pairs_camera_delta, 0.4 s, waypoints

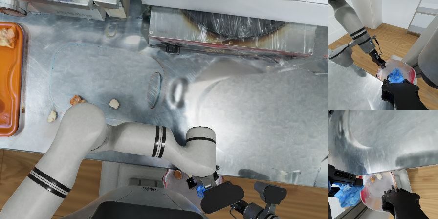R 181 275 884, -50 -17 85, 81 25 53, 4. L 116 220 784, 15 45 88, -94 35 -2, 37. Camera 808, 4 2 -100

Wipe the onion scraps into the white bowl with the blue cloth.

R: position x=+0 y=+0 z=+0 rotation rx=-0.1 ry=+0.1 rz=+0.0 grip=-4 | L: position x=-19 y=-47 z=-36 rotation rx=+4.9 ry=-2.0 rz=-3.0 grip=-37
